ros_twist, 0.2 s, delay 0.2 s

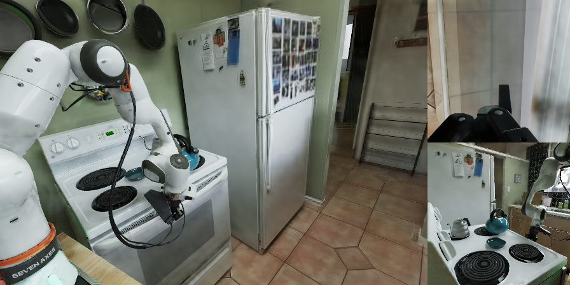R 451 11 214, 10 41 -91, 21 88 42, 49. Camera -76 -599 837, 78 51 -36, 52 -85 -8

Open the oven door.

twist: {linear: {x: -0.003, y: -0.017, z: -0.006}, angular: {x: 0.03, y: 0.01, z: 0.00}}
gripper: {position: 0.010}
